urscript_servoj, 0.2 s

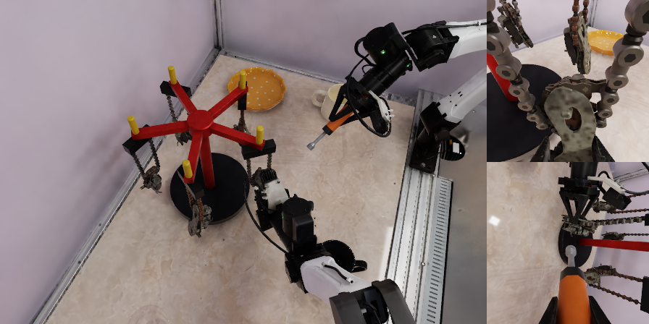R joints 30 66 58 -34 -19 -92, 265 -180 238, 44 64 -62, 55 36 76, 24. L joints -49 115 57 38 -5 -6, 368 1 108, 69 -65 -33, -67 -74 7, 35. Camera 242 413 885, 23 -50 -83, -91 -41 0
servoj([0.5256, 1.1495, 1.0203, -0.5885, -0.3383, -1.6065]) # right
rq_move(191) # right
servoj([-0.8585, 1.9995, 1.0001, 0.6699, -0.0953, -0.0977]) # left
rq_move(161) # left

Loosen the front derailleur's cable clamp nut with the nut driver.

rq_move(255) # right
servoj([-0.8561, 1.9975, 0.9905, 0.6742, -0.1026, -0.0981]) # left
rq_move(255) # left
